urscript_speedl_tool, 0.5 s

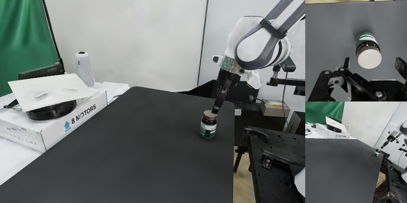R 257 363 644, -15 99 7, -41 0 -91, 84. Camera 508, 0 46 89, 100 0 0

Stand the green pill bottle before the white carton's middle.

speedl(in_tool([-0.002, 0.002, 0.117, 0.00, 0.00, 0.00]), a=5)
rq_move(2)
